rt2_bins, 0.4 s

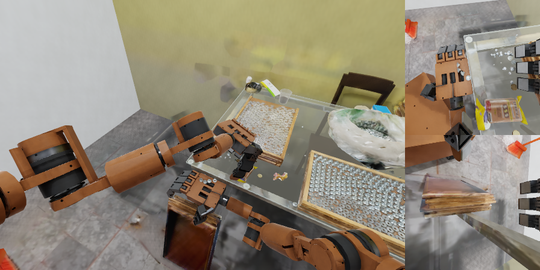R 498 41 -176, -13 -2 -99, -98 -16 13, 114, tips -130 -29 147, -226 -161 108, -202 -193 105, -176 -221 96. L 544 -106 72, -36 42 -83, 92 30 -25, 115, tips -132 40 142, -208 171 108, -184 202 106, -152 224 100. Base. Camera 85 2 649, 74 0 -67, -1 -100 0

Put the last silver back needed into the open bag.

0 128 128 128 128 128 128 0 128 128 128 128 128 128 128 128 128 128 128 128 128 128 125 128 128 128 14 128 128 128 128 128 128 128 128 128 128 128 128 128 128 128
